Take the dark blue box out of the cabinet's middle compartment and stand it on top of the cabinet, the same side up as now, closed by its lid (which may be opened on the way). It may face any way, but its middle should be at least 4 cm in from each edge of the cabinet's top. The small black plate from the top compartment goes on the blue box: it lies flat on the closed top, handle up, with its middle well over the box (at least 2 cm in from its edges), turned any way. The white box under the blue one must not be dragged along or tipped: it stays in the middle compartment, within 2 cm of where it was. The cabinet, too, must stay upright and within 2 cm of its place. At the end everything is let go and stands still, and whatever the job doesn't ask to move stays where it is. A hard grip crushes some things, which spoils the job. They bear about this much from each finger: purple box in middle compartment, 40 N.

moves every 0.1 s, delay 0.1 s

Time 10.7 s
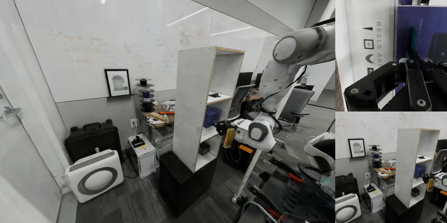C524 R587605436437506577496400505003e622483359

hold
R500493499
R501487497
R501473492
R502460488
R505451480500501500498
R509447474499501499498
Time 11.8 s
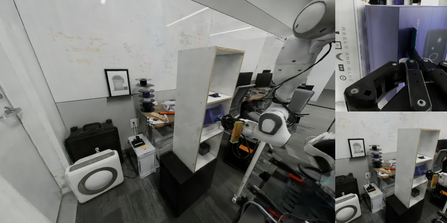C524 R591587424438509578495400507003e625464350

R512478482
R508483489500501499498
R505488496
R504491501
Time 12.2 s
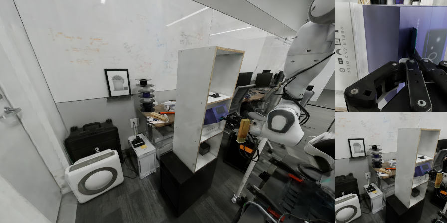C524 R593582418439511579495401509003e627457345

R503493504
R503494505
R503495506
R503495505
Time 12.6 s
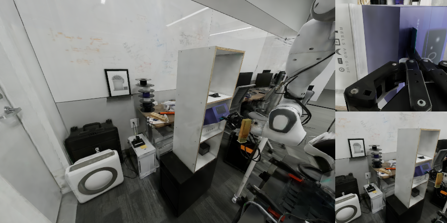C524 R593581418440511579494401509003e627456345

R502497504
R500499503
R499500502
R498501501
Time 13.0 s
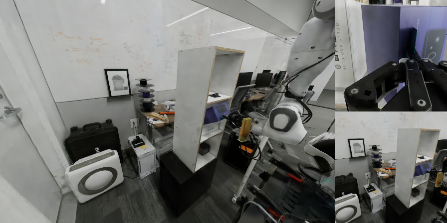C524 R594580419440510579494401508003e628455344

R498502501
R498502501
R498502501
R499501501
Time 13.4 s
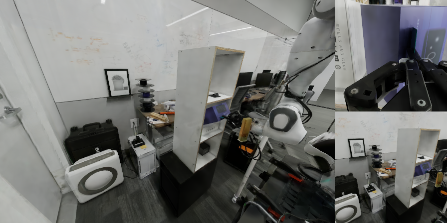C524 R594580419440510579494401508003e627455344

R500501501
R500502501
hold
hold
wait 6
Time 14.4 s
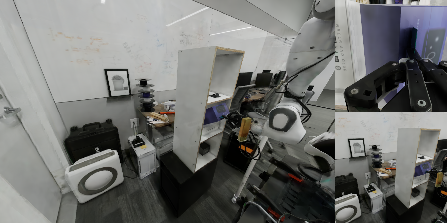C524 R594581419439511579494401508003e627456344

hold
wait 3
R504498495499501499497
R508497489
R516494477497502497497
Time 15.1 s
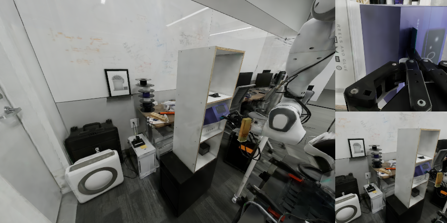C524 R594581419440511579494401509003e627455344

R522491465495502496497
R523487460495502496497
R525478457496502496497
R526471456497502497497
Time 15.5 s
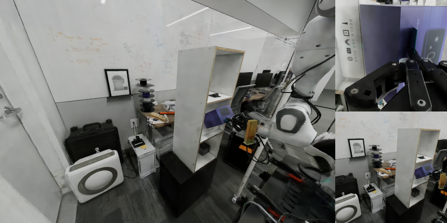C524 R602581410442517580490402515003e629451340

R527467455497501497497
R521470464498501497497
R526459463
R530449460
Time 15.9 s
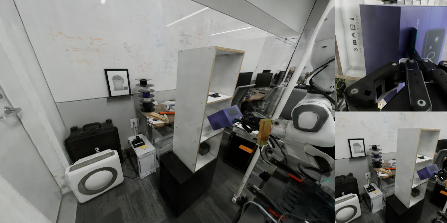C524 R609576401442522579488402518003e633442329

R533434461
R535422464502502501497
R523434473503502502497
R515428481505502502497
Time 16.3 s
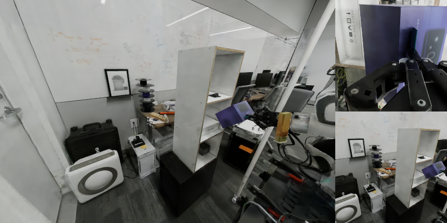C524 R619560394443521579488402518003e638433310

R509425487505501503497
R508418491505500503497
R510410494506501503497
R508430492505502502497
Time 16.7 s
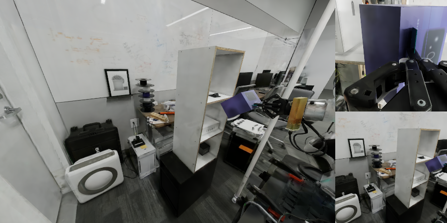C524 R621540395442517580491402515003e640428285

R507429491506502501497
R505430490505501501497
R504423490505500501497
R504417491505500501497
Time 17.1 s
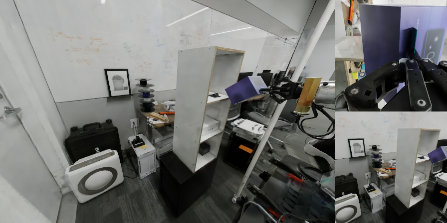C524 R623523396442514580494401512003e639429264

R503413490506501501497
R502412489506501501497e489540414
R499413488505501500497e490542423
R497414487505501500497
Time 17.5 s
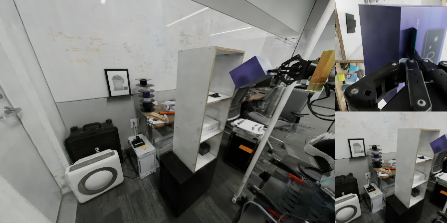C524 R624496395442508581497400508003e637438241

R493415488504501500497
R491416488504501500497
R490418490504501500497
R490419491504501499498
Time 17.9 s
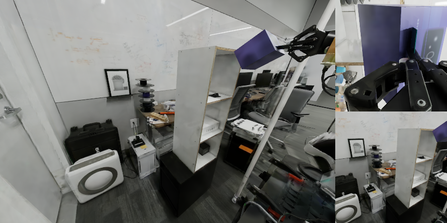C524 R621471392441503581500400504003e635446229

R483424501503501499498
R475429511503501499498
R468449522
R465468532
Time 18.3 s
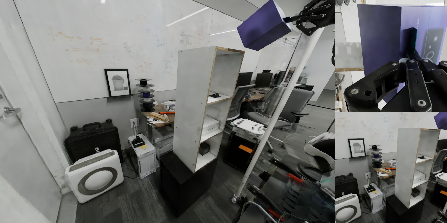C524 R616452392441500581501400500003e634448226

R464482539
R474492535
R475497538
R474499540501502498498
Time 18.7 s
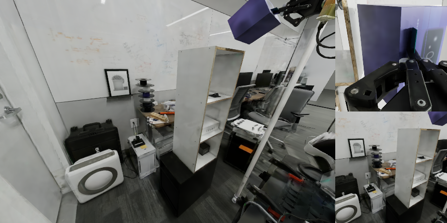C524 R605448401440500580502400502003e633442234

R470500543502503498498
R475500536502502498498
R473501538501502497498
R472500539501502498498
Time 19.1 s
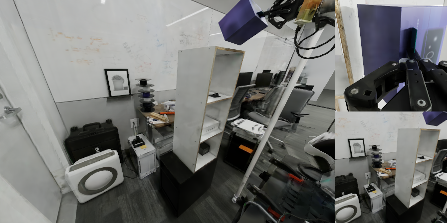C524 R597448409440500580502400501003e632436244

R469499542501503498498
R475500536501502498498
R474501537501502497498
R473501539502503497498
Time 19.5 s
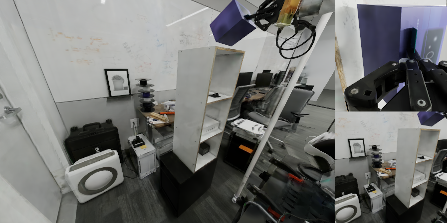C524 R590449417440500580502400502003e630432252

R474500538502503498498
R473507537501503497498
R475514537500503497498
R484524530500503496498
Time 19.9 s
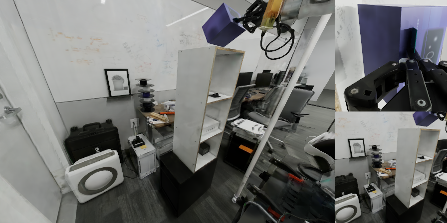C524 R581450424440501580501400502003e629429261

R492531522499503496498
R500536514499503496498
R504536508499502496498
R504527504500502497498
